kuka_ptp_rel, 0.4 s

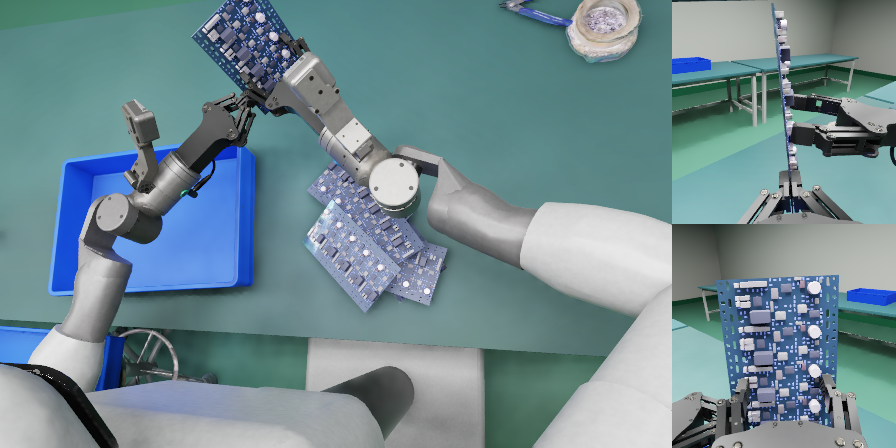R joints 52 37 -90 -97 54 -21 -23, 500 62 309, 71 70 8, 70 -72 0, 67. L joints 7 32 12 -106 -36 4 -25, 474 102 265, 72 -69 0, -69 -72 12, 2. Camera 151 -199 852, 21 26 -94, 5 -96 -26

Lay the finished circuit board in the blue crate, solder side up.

R: PTP_REL {A1 -0.02, A2 0.01, A3 -0.01, A4 -0.06, A5 -0.04, A6 0.00, A7 0.04}
R: GRIP(72.4)
L: PTP_REL {A1 -0.01, A2 -0.03, A3 -0.05, A4 0.03, A5 0.01, A6 0.03, A7 0.12}
L: GRIP(0.0)
